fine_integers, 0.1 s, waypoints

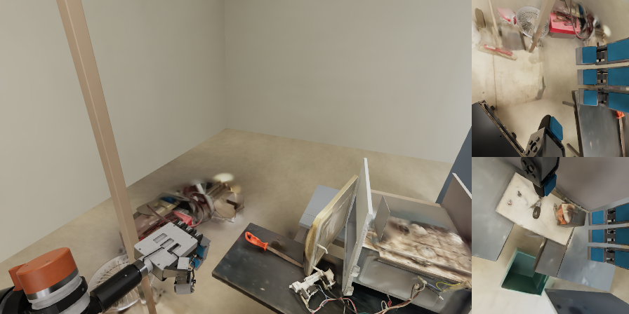R 561 -730 124, 1 6 -100, -77 64 3, 76, tips -100 -53 143, -123 -146 145, -96 -162 142, -67 -177 139. L 534 130 113, 5 9 -99, 100 -2 5, 41, tips -100 64 136, -102 120 137, -74 133 135, -44 142 127. Base. Camera 117 0 675, 90 1 -43, 1 -100 1
56135,-72994,12409,-13145,28114,847,7627,-9956,-5267,14320,-12306,-14559,14480,-9566,-16249,14204,-6694,-17697,13900,53405,12957,11335,-22218,-21759,-1546,4092,-10042,6438,13634,-10186,11973,13721,-7392,13328,13483,-4363,14180,12707,0,0,0

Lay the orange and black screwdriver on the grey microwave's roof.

54900,-72994,12393,-13490,27946,850,7897,-9953,-5289,14311,-12299,-14549,14479,-9560,-16240,14203,-6636,-17601,13890,53417,12962,11380,-22223,-21717,-1522,4092,-9990,6468,13616,-10123,11872,13677,-7296,13162,13405,-4284,14029,12615,-1,-6,-5
